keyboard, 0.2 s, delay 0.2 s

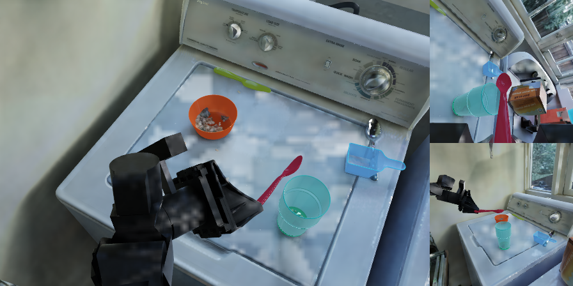R 51 523 218, 75 36 56, 56 -79 -24, 21. Camera 756, -1 84 55, 100 1 0

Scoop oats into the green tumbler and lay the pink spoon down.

> a15 f17 w11 i2 q2 j3 x21
